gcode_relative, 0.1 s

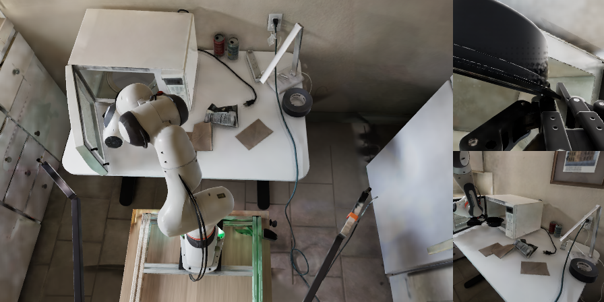R 593 459 118, 85 27 -46, -40 89 -23, 12. Camera -294 -109 1428, 45 2 -89, 4 -100 0

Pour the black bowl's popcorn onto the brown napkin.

G91 G1 X-13.2 Y-29.2 Z1.5 A0.6 B1.0 C-5.7 S0.1
